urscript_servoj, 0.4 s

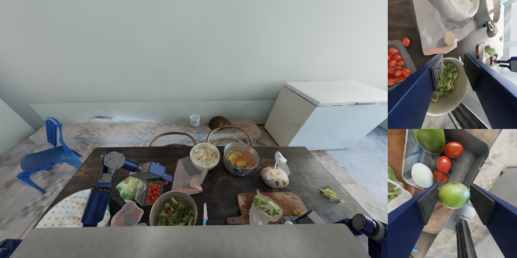R joints -122 83 145 -127 32 108 27, 215 -512 94, 1 0 -100, -90 -43 -1, 49. L joints -95 -104 109 -117 -20 104 -18, 450 131 228, 14 -59 -79, -22 -80 56, 33. Torso joints 692. Base. Camera 115 -2 858, 76 -1 -65, -1 -100 0
servoj([-2.1332, 1.4500, 2.5243, -2.2150, 0.5518, 1.8894, 0.4706]) # right
rq_move(110) # right
servoj([-1.6510, -1.8093, 1.9102, -2.0416, -0.3571, 1.8113, -0.3081]) # left
rq_move(157) # left
set_torso([0.692])
set_base([0.000, 0.000, 0.0000])

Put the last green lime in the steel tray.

servoj([-2.1461, 1.4647, 2.4794, -2.1397, 0.5215, 1.7899, 0.4561]) # right
rq_move(158) # right
rq_move(156) # left
set_base([0.000, 0.000, 0.0006])
